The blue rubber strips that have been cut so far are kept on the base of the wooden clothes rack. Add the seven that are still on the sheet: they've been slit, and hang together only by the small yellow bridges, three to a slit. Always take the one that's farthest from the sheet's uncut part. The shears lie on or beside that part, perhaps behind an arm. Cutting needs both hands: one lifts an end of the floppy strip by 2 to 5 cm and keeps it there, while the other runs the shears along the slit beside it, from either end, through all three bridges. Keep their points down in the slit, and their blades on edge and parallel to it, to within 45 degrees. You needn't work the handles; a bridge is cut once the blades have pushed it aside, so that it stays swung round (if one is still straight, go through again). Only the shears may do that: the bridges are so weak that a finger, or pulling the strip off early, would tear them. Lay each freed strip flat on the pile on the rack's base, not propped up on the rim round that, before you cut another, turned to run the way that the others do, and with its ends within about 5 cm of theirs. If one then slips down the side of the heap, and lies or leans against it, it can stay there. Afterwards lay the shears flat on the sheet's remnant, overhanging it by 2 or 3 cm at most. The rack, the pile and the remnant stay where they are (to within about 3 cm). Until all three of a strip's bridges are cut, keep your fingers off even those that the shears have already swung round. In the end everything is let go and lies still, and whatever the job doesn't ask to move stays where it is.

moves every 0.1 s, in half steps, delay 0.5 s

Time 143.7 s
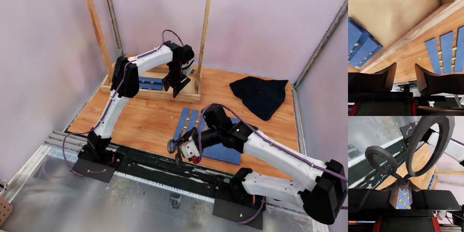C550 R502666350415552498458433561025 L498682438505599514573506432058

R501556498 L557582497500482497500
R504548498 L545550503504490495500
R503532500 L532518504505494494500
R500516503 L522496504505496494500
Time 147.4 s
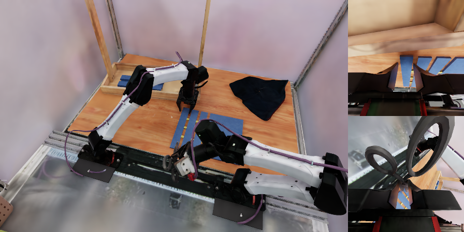C550 R498675339416554492453435560025 L515703426501600510596502472048

R499488512505506504490 L500510503
R498492506 L500510503
R498494503 L500508503
R499496502 L502508501
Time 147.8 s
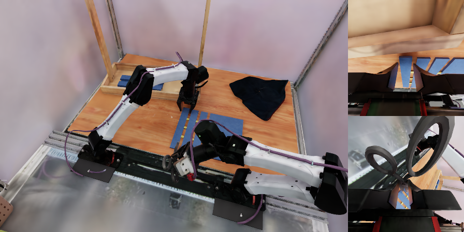C550 R498675340416554495454435561025 L516704426502599510596501472048

R498496499 L502508501
L502508501
L502508501
L502508501
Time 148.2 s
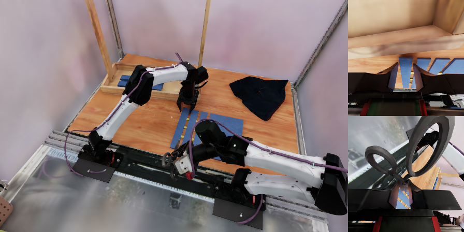C550 R498674342415553499457433561025 L516704426503599511596501472048

L502510501
L502508501
L502508501501500498472
L501508498501500498472
L498506499502500501480
L497506498502500501485
R500498507 L494500498505500494485
R499498514 L490492500509498484485
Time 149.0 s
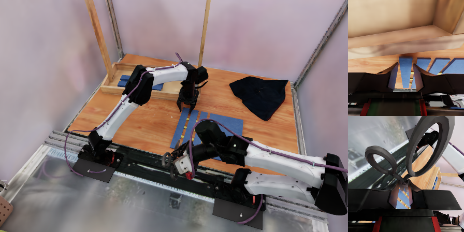C550 R498674342415553499457433561025 L516704426503599511596500472044

R499496522 L489482502516496472490
R496498525 L490476500519496467490
R496494519 L496476505516496472490
R494488515 L506470515517496468490
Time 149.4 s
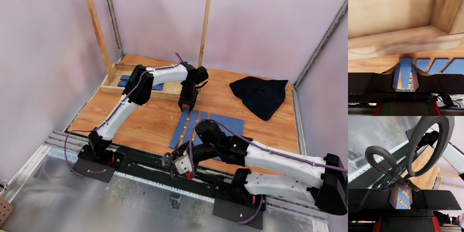C550 R498674342415553499457433561025 L516704426504599512596499471036

R492484514 L514464521517494468490
R492484514 L513460522517494463490
R492484514 L513460522515494466490
R493484510 L514456521515496466490
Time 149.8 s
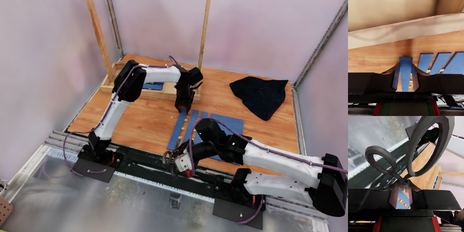C550 R498675344416554499457434562025 L513703424513597518596492472036

R494482505 L514452521518496466490
R493482502 L516452519515496469490
R493482502 L517454520512498474490
R493484502 L522458521508498479490
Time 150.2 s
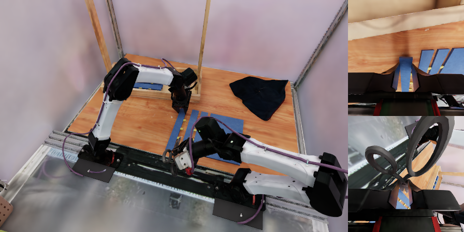C550 R498676346416554499457434561025 L511702424523594524595484473036

R493484502 L523460520508500483490
R495488504 L521462516506500485490
R497494500 L519462514506500485490
L518464513506500485490
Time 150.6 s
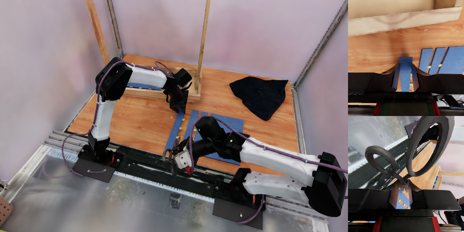C550 R498675347416554499457434561025 L510701424531591529593477473036

R502506497 L514470511504500488490
R502506497 L508482506502500494490
R502506497
R502506497 L500504497
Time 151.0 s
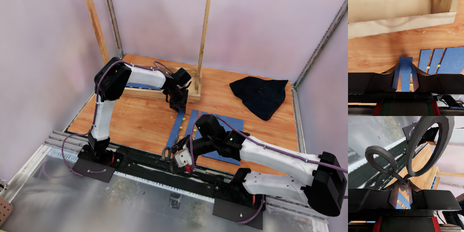C550 R497673347415552499458432560025 L511700425533589531593475473036

R502506497 L500504497
R503506500 L500504497
R503506500 L500504497
R503506500 L500504497
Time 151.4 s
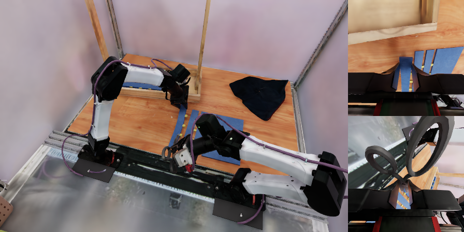C550 R497673347415552498458432560025 L513696427539586533591470473036

R501504498 L500504497
R503504500 L501504498
R502504501 L501504498
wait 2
L501504498
L501504498
L501506498
L500506500
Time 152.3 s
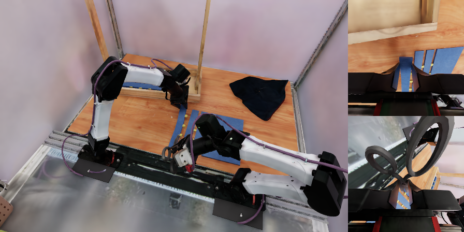C550 R497673347415552498457433560025 L513696427538586533591470473036

L500504500
L500504500
L501504498
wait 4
R500504510
R500506520
